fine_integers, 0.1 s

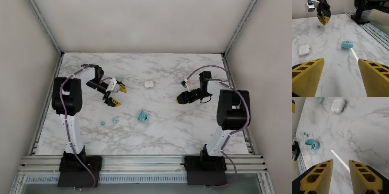R 340 -203 59, 13 67 -73, 53 -67 -52, 38. L 322 113 109, -28 -85 -44, -95 31 0, 76. Camera -164 1 956, 50 -1 -86, -1 -100 1
33959,-20297,5881,-23502,-6254,-4129,3768,32241,11336,10915,12419,-17154,7714,7638

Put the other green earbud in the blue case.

34956,-22696,4943,-22159,-8984,-5438,3818,32242,11334,10933,12430,-17136,7699,7678
